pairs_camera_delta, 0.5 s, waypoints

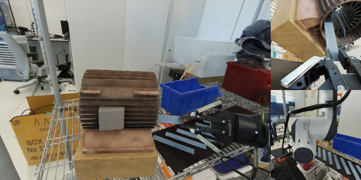R 141 89 375, -92 -4 39, 9 -99 10, 22. Camera 365, 7 -91 -42

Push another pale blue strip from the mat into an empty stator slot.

position x=-29 y=-9 z=-6 rotation rx=+0.2 ry=-0.1 rz=-1.9 grip=-22
